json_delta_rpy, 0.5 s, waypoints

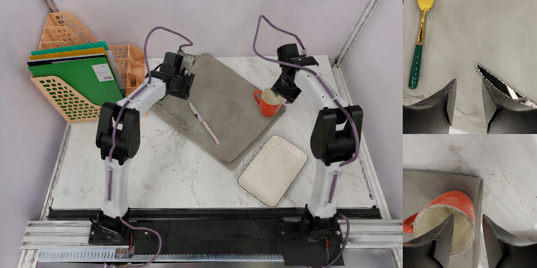R 472 -265 110, 41 -25 -88, -64 -76 -7, 40. L 519 114 76, 58 -26 -77, -40 -92 1, 34. Camera -161 20 950, 49 2 -87, 0 -100 -2

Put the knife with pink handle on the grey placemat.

{"right": {"position": {"x": -77.0, "y": 18.4, "z": 45.9}, "rotation": {"roll": -5.4, "pitch": 7.4, "yaw": 11.3}, "grip": 0.48}, "left": {"position": {"x": -57.9, "y": -41.3, "z": 15.2}, "rotation": {"roll": 1.6, "pitch": 4.7, "yaw": 27.7}}}
